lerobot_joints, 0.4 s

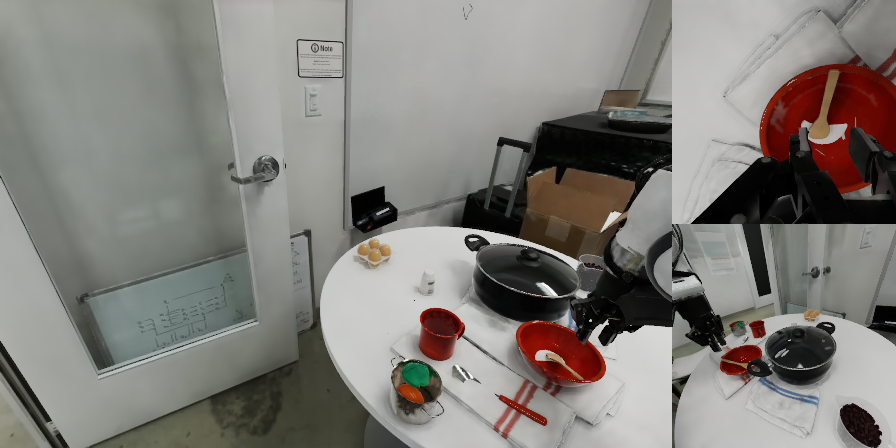R joints 30 34 -10 -145 37 181 27, 415 64 139, 5 -8 -100, 69 73 -2, 30. Camera 333 715 603, 72 -52 -46, -58 -82 0
{"j1.pos": 29.7, "j2.pos": 34.4, "j3.pos": -9.6, "j4.pos": -145.3, "j5.pos": 36.8, "j6.pos": 181.0, "j7.pos": 27.3, "grip.pos": 36}

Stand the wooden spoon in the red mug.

{"j1.pos": 27.9, "j2.pos": 34.5, "j3.pos": -7.7, "j4.pos": -145.0, "j5.pos": 37.7, "j6.pos": 183.0, "j7.pos": 28.4, "grip.pos": 35}
